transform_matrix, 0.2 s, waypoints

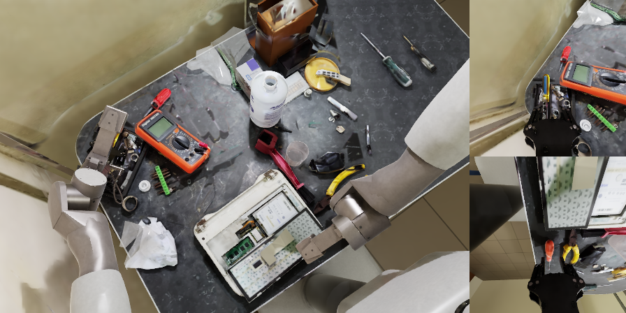R 200 -93 66, 0 -28 -96, 100 1 -1, 38. L 660 322 92, 55 -26 -80, -73 -62 -29, 37. Camera 261 194 985, 23 -13 -97, -53 -85 -1
right matrix: -0.009 1.000 -0.005 0.200 0.959 0.008 -0.284 -0.093 -0.284 -0.007 -0.959 0.066; gripper: 0.038
left matrix: 0.418 -0.725 0.547 0.660 -0.738 -0.622 -0.261 0.322 0.530 -0.295 -0.795 0.092; gripper: 0.037

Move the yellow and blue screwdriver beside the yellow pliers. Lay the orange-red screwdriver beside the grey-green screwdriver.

right matrix: -0.010 1.000 0.000 0.199 0.959 0.010 -0.282 -0.091 -0.282 -0.003 -0.960 0.063
left matrix: 0.417 -0.726 0.547 0.667 -0.736 -0.623 -0.264 0.323 0.533 -0.293 -0.794 0.090
